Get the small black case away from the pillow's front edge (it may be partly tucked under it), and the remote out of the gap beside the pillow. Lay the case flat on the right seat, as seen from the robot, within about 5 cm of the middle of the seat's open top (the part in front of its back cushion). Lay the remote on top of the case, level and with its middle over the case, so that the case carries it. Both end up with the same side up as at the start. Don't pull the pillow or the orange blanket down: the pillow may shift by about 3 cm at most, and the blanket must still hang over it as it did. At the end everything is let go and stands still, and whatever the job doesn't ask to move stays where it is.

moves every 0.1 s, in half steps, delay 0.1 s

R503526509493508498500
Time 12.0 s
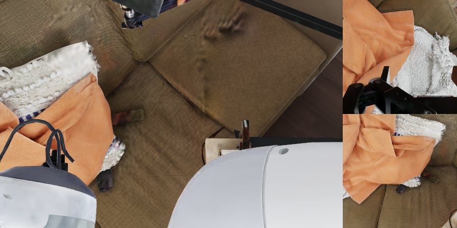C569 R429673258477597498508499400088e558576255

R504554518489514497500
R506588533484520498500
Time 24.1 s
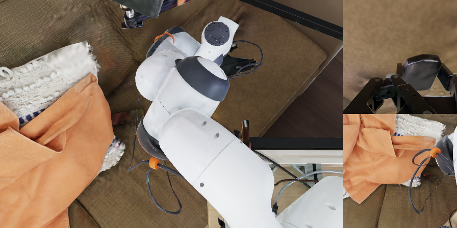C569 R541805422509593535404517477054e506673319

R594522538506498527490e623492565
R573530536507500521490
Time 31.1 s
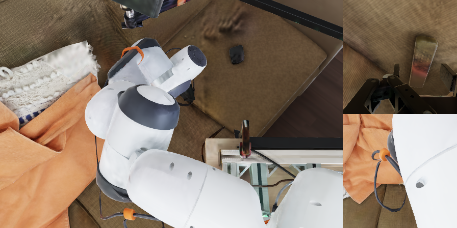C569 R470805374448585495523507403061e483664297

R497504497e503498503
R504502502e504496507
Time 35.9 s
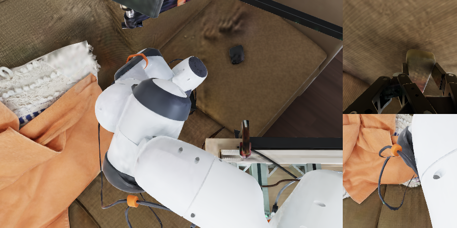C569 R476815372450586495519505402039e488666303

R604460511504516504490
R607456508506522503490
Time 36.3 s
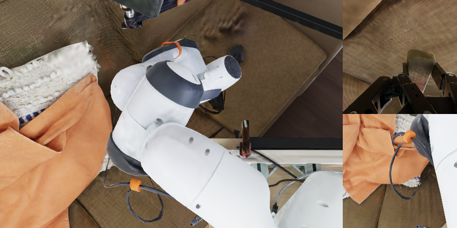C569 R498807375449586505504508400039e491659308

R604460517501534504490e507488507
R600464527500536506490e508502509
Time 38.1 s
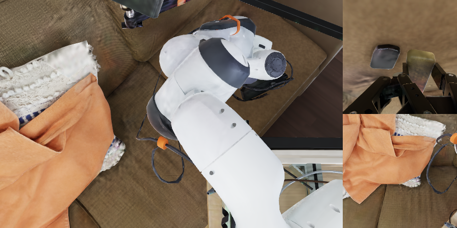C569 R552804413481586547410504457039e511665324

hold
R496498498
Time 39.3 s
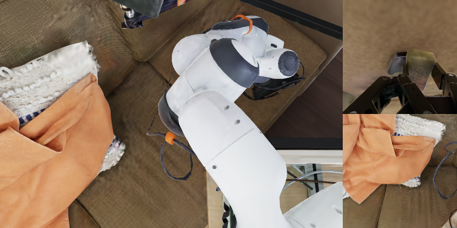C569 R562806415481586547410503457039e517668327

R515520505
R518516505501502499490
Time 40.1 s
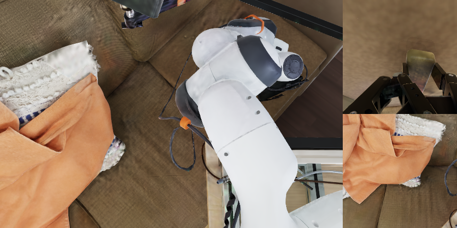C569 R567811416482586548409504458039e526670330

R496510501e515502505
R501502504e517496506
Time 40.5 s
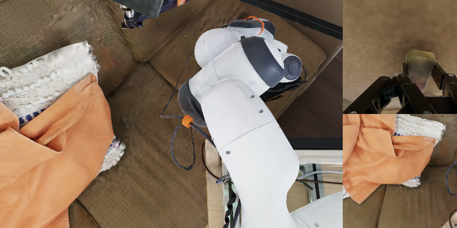C569 R567813416482586548409504458039e527671331

R499504499
R497502500
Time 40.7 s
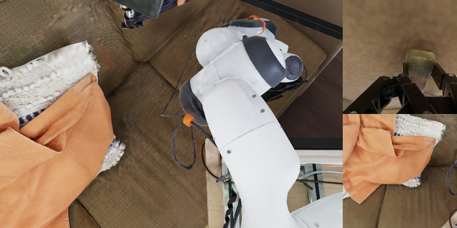C569 R567813416482586548409504458039e528670331

hold
R501500501500500500527
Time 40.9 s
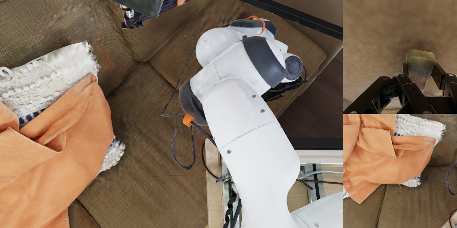C569 R567813416482586548409504458039e528670331

R500500500500500500527
R500500500500500500527
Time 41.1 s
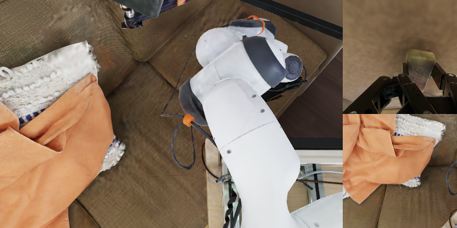C569 R567813416482586548409504458042e528670331

R500502500500500500521
R500500500500500500512
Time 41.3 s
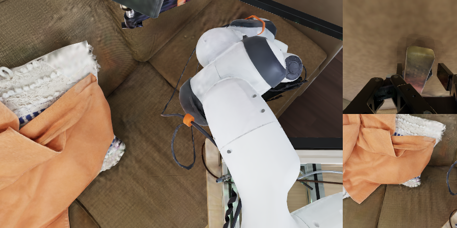C569 R567813416482586548409504458058e528670331

hold
hold
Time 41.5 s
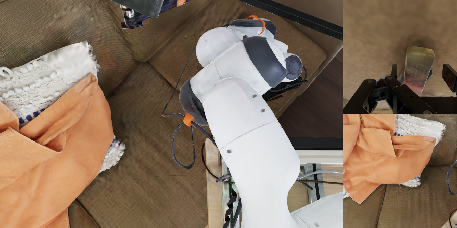C569 R567813416482586548409504458066e528670331

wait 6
R500484489
R501468477
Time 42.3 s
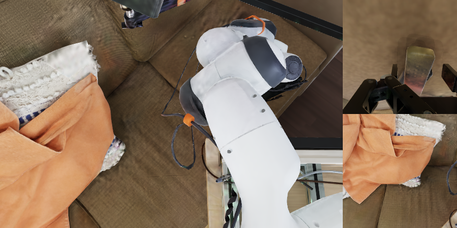C569 R567813416482586548409504458066e528670331

R494458456500500500518
R486460444501500501518
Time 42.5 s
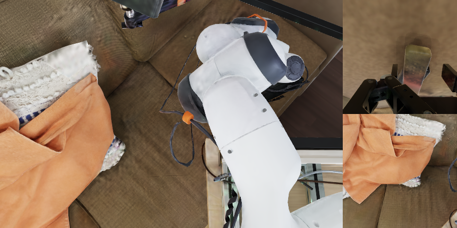C569 R567809413482586548409504458067e527666331

R484478446500500500519e480452494
R487486457500500500511
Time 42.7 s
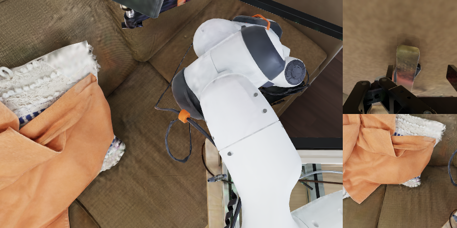C569 R565806407482586547409504458081e524660331

R495494483
R500498494
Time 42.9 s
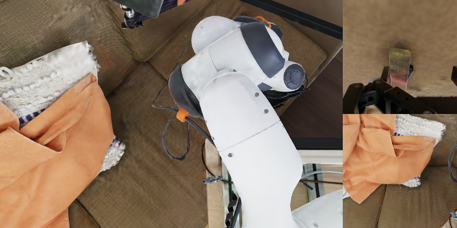C569 R564805404482586547409504458088e523657330

hold
hold
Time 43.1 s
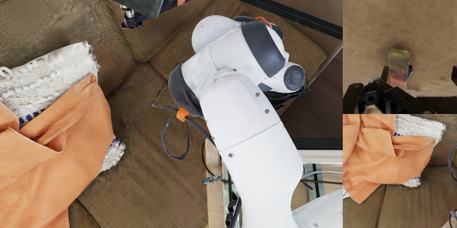C569 R564805404482586547409504458088e523656330

hold
hold
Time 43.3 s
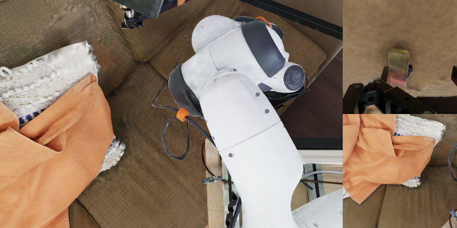C569 R564805404482586547409504458088e523656330

hold
hold
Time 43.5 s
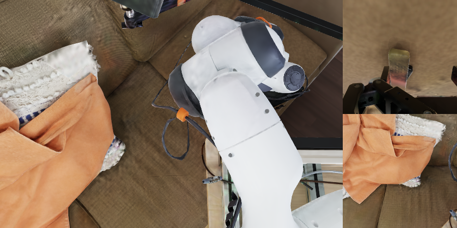C569 R564805404482586547409504458088e523656330

hold
hold
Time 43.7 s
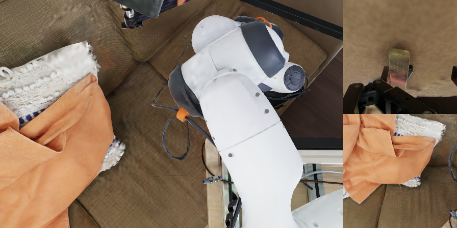C569 R564805404482586548409504458088e523657330

hold
hold
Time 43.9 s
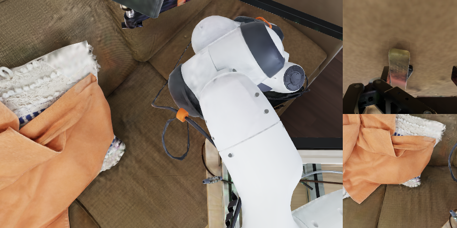C569 R564805404482586548409504458088e523657330

hold
hold
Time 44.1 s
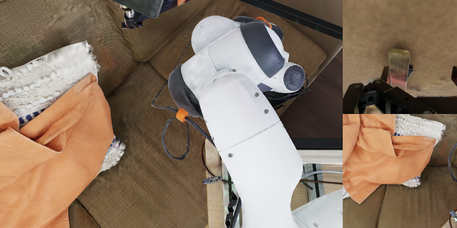C569 R564805404482586548409504458088e523657330

done
